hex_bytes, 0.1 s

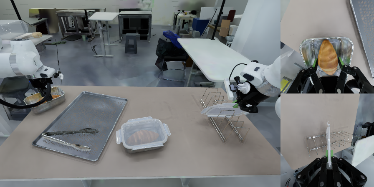R 434 395 473, 3 89 45, 1 -45 89, 9. L -523 539 640, 0 100 0, 75 0 -67, 78. Camera 559, 2 59 81, 100 -3 0

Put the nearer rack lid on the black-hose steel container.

800800800800800800FFD7F980A7EE8008008000E4
